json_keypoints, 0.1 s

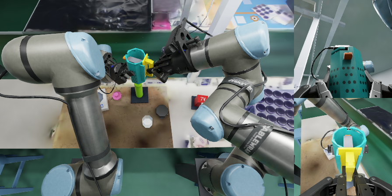R 378 -7 334, 27 70 -66, 93 -36 1, 15. L 400 50 327, -30 -63 71, -91 40 -3, 70. Camera 72 7 749, 41 1 -91, 0 -100 -1
{"right": {"points": [345.4, -91.1, 413.0, 362.0, -0.4, 334.1, 394.7, -13.0, 334.4]}, "left": {"points": [436.9, 125.5, 241.5, 359.5, 67.8, 325.7, 441.4, 31.6, 328.5]}}

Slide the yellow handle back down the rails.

{"right": {"points": [345.3, -90.9, 407.9, 367.5, -2.6, 329.0, 389.1, -10.9, 329.1]}, "left": {"points": [436.8, 125.5, 241.7, 378.0, 59.5, 326.5, 422.5, 39.9, 328.1]}}
